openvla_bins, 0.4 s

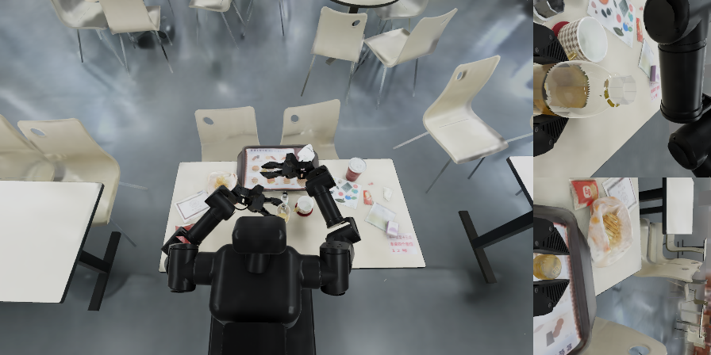R -15 -36 1456, -87 4 48, 21 -87 44, 30. L 78 170 1340, 86 39 32, -21 86 -47, 55. Camera 1351, -1 -48 -88

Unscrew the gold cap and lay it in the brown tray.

119 131 168 122 149 147 0 128 128 128 128 128 128 33
